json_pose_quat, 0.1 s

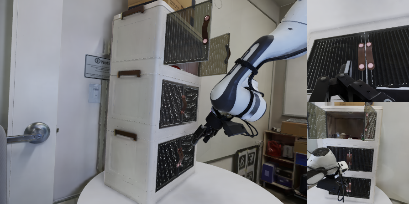R 654 -38 250, 54 6 -84, -11 99 0, 88. Camera 154 571 440, 82 -57 -2, -57 -82 6
{"arm": {"position": [0.654, -0.038, 0.250], "rotation": [0.285, -0.052, 0.957, 0.015], "gripper": 0.088}}

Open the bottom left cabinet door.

{"arm": {"position": [0.664, -0.040, 0.211], "rotation": [0.305, 0.011, 0.952, -0.006]}}
